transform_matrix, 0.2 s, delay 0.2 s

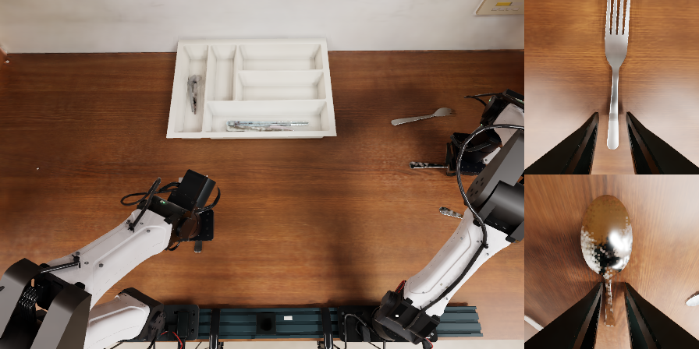R 366 -469 13, 1 0 -100, -99 11 -1, 29. L 209 166 19, 21 -1 -98, 2 -100 2, 39. Camera -5 10 813, 40 0 -91, 0 -100 0
right matrix: -0.106 -0.994 0.010 0.366 -0.994 0.106 0.005 -0.469 -0.006 -0.009 -1.000 0.013; gripper: 0.029
left matrix: 0.977 0.022 0.211 0.209 0.025 -1.000 -0.012 0.166 0.211 0.017 -0.977 0.019; gripper: 0.039

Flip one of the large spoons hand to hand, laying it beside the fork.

right matrix: -0.098 -0.995 -0.010 0.363 -0.995 0.098 0.012 -0.464 -0.011 0.011 -1.000 0.002; gripper: 0.000
left matrix: 0.984 0.029 0.175 0.202 0.031 -0.999 -0.007 0.169 0.175 0.012 -0.985 0.033; gripper: 0.040
